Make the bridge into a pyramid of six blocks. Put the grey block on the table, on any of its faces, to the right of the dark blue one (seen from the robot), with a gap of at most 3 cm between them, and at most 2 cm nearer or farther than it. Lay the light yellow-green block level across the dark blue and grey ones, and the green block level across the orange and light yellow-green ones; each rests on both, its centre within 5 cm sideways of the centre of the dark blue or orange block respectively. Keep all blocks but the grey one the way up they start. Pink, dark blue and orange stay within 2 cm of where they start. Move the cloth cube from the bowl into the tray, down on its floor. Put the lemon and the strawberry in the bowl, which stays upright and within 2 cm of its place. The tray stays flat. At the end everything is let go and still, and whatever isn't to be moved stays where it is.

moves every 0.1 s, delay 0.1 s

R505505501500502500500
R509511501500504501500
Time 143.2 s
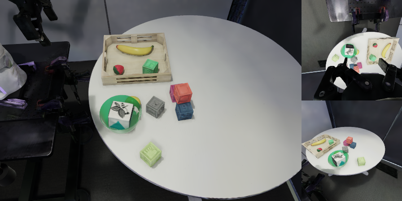C554 R436596374514599509496491600088e311524401

R518521502501510502500
R526529503502516502500
R530533505502522503500
R532534507503525504500
R532534507503527505500
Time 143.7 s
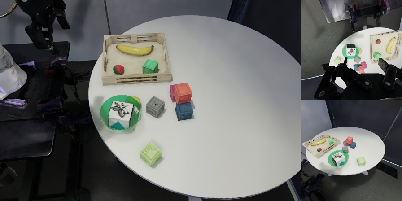C554 R443606374514599508515490598088e319519401

R532533505503528505500
R532533503502528504500
R533532502502528504500
R533531501502529504500
R534531501502529504500
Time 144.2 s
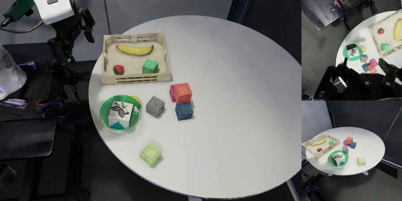C554 R453619377511599507548489587088e336513401

R534531500502529504500
R535531501502529504500
R535532501502529504500
R535532501502529504500
R535532501502529503500
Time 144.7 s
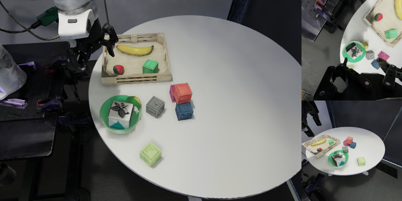C554 R463631378508600505575491565088e354510401

R536532501502529503500
R536532502502529503500
R536533502502529503500
R536533502502529503500
R536533502502529503500
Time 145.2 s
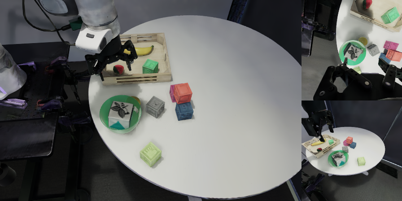C554 R473643378506600503594493535088e373512400

R536533503502529502500
R537533504501529502500
R537534505501529502500
R537534506501529502500
R537534507501528502500
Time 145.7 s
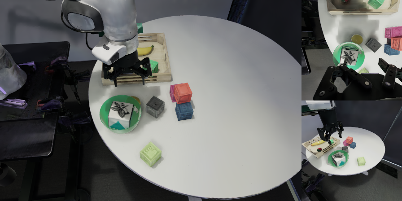C554 R483655379503600501600497500088e390518399

R537534507501528502500
R537534506501529502500
R537535505500529501500
R535534503500527501500
R531531503500524501500
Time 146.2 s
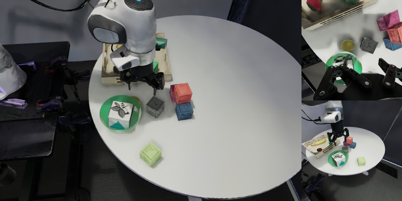C554 R493667381501600501594499466088e404526400

R527526502500521501500
R521516501500514500500
R517513501500510500500
R514511501500508499500
R512510501500507499500
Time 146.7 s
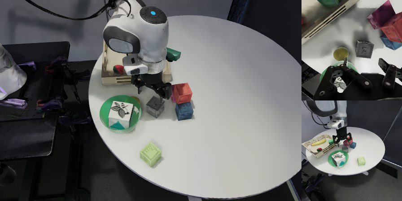C554 R499675381500600500587500451088e413533401

R511510502500506499500
R510509502500505500500
R510509502500505500500
R510509502501505499500
R509508502501505499500
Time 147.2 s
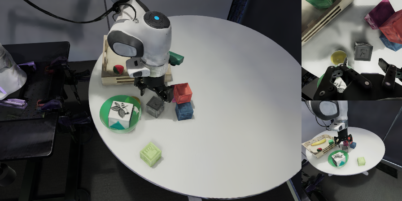C554 R501679381499600500585500447088e416536401

R508505501501504499500
R507502501
R506500502
R506499502
R505499502
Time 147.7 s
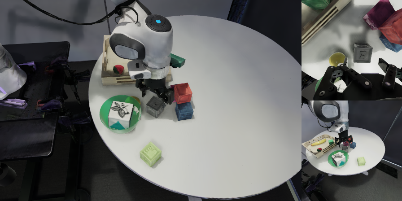C554 R502681381499600500584501445088e417537402

R504499501
R502500501
hold
hold
hold
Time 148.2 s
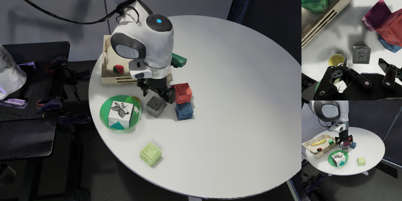C554 R503680382500600500583500444088e418538402

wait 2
R500504500
R501509500
R501518501500501500500
R501524501
R501526501
R502525501
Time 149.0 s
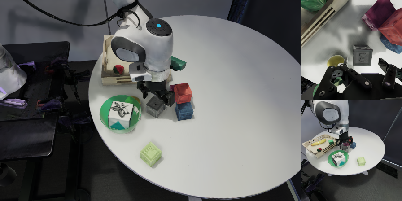C554 R503686382500600500582500443088e420540402

R503519502
R503514503
R503508503500500500493
R503504504501499500493
R502502504501500500489
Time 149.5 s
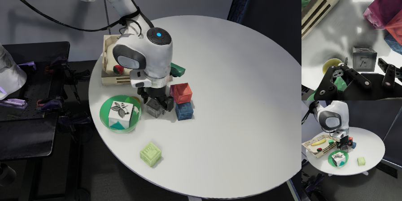C554 R503692381499600499582500443081e423544402

R502501503501500500494
R501501503501500500490
R500501503501500500494
R500501503501500500490
R500501503501500500493
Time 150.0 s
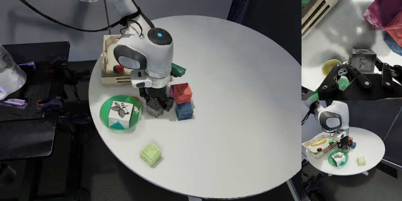C554 R503692382499600499582500443066e423545403

R500501502501500500460
R500501500500500500460
R500500499500500500460
R500500499500500500460
R500501499500500500460
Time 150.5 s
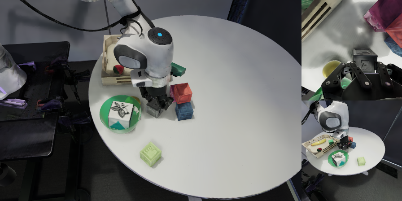C554 R503692382499600500582500443048e423545403

R500501499500500500460
R500501499500500500460
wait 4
R500493499
R500486499
R500471499500498500490
R498458499500497500490
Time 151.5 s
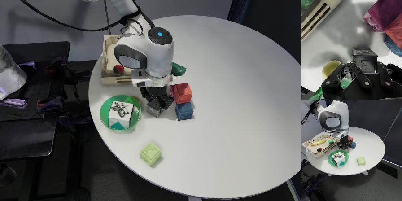C554 R504691382500600500582500443048e422543403

R495446499500494501490
R492440498500491501490
R489438496499489502490
R485439495498487502490
R484441495498487502490
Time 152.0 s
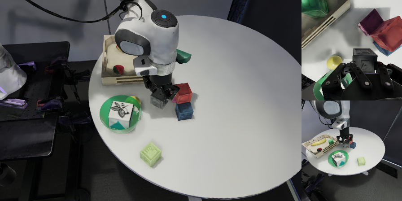C554 R508673383502600502586499449048e416536402

R484443495498487502490
R486444493498487502490
R489445492498486502490
R494447488498486502490
R500449485498487502490
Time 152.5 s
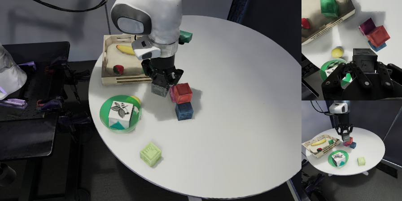C554 R508654382502600502592499460048e408528402

R508453480497487502490
R515458476497487502490
R522467471497487502490
R527475468497487502490
R533487465497487503490
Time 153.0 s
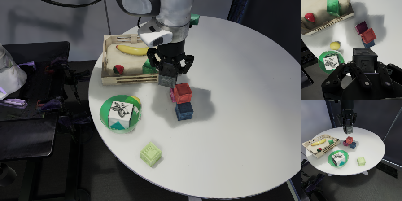C554 R515639377503600502596498473048e407528400

R537497464497487503490
R539510465497487503490
R540518467498487503490
R536528472498488503490
R532535476499488502490
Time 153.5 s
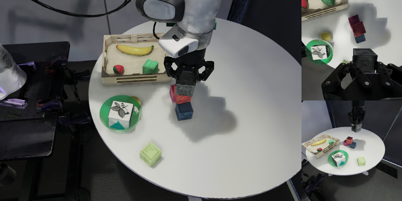C554 R528641366501600501599499486048e416537396

R525541482499488502490
R519544486499487502490
R514545490500487501490
R512545492500488500490
R509546494499488499490
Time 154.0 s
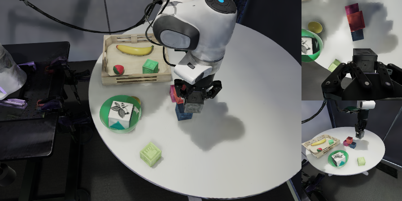C554 R533658362499600501600501499048e425550393

R507546495499488499490
R505546496499488499490
R504545496500487499490
R504530496500490499490
R504527496499492499490
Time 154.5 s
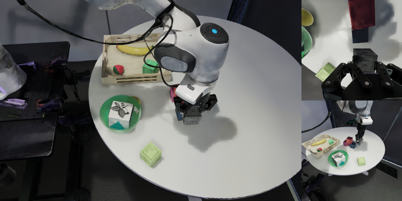C554 R534676362499600501599501511048e430559391

R505524496499493499490
R504524497499493499490
R504518497499494500490
R503516497499495500490
R504513497499496499490
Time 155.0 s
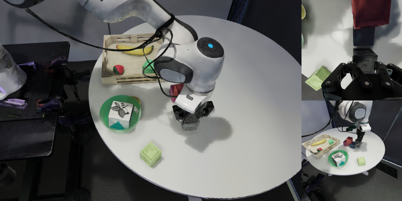C554 R534685362499600501599501515048e432564391

R504512497499496499490
R503511497499497499490
R503510498499497500490
R503509498499497500490
R503509498499497499490
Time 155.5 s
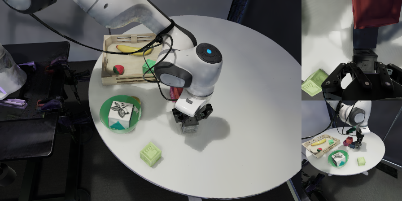C554 R534689362499600501599501516048e433567391

R502509498499497499490
R502506497499497499490
R502503497499497500490
R502500497499497500490
R503499497499497500490
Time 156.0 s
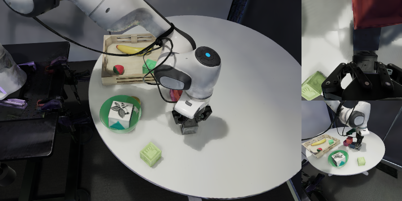C554 R534692363499600500599500516048e433569390

R502499497499497500490
R501500497500497500490
R500500497
R499500497
R499499498
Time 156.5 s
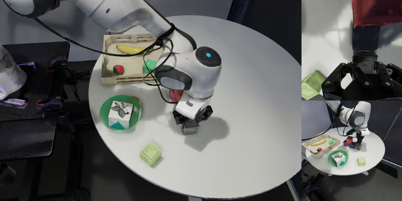C554 R535692362500600500598500518048e433569390

hold
hold
hold
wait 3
R499499500499500500540
R499499500499500500540
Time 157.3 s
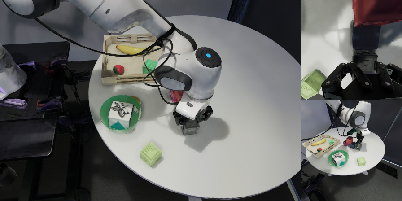C554 R535692362500600501598500519048e433569390

R499499500499500500540
R499498500500500500532
R499498501500501500523
R499498501500501500515
R501491500500501500506
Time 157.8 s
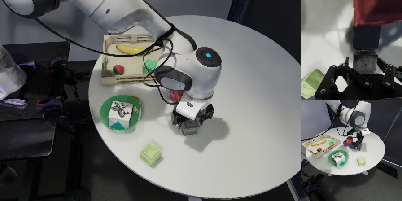C554 R535692362500600500598500519088e433569390

R502485500
R501473500500500500500
R499463500
R492457496500495501500
R484456492500491501500
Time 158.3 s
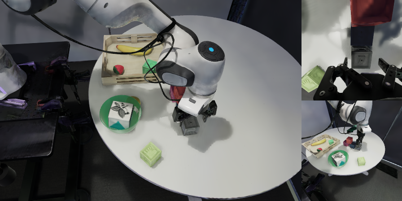C554 R537683362501600500598499520088e432565390

R472464485500487501500
R463473480500485502500
R456484477500485502500
R455491476501484501500
R456497477501484500500
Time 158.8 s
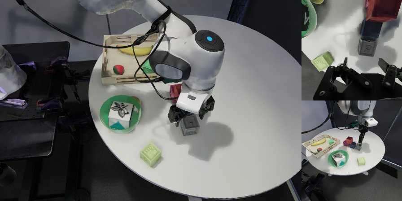C554 R528674353499600499593501536088e427555387

R457500477501484499500
R459502477500484499500
R460503478500484499500
R461504478500484498500
R462505478500484498500
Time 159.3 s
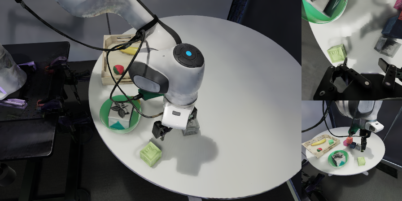C554 R515676343498600500584502554088e422548383

R471502485500488498500
R474502487500489498500
R478502488500490498500
R479502488500490498500
R483501490500493498500
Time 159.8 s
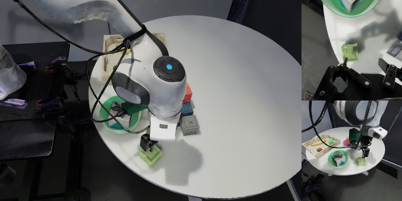C554 R505678337498600500576501565088e418545379

R486503492500494498500
R489503494500495498500
R490504495500496498500
R491504495499497498500
R492505494499497498500
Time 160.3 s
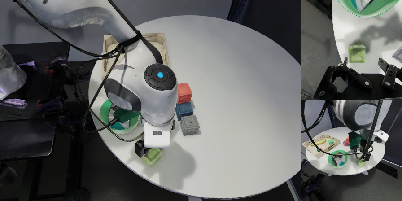C554 R501680334498600501573501569088e417544377

R492505494499497498500
R492505494499497498500
R494504494
R496502495
R498501497
